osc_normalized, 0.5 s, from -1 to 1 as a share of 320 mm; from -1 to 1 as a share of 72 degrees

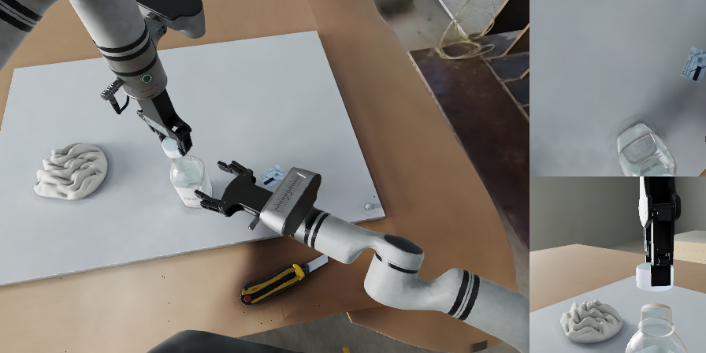R 363 151 183, 36 90 -26, 93 -38 -1, 62. L 393 218 251, 1 -1 -100, -42 -91 1, 36. Camera 128 17 708, 44 8 -89, 17 -99 0

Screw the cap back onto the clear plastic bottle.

[0.022, 0.053, -0.001, 0.000, 0.000, 0.000, -1.00, -0.001, 0.002, 0.000, 0.001, -0.001, 0.000, 0.29]
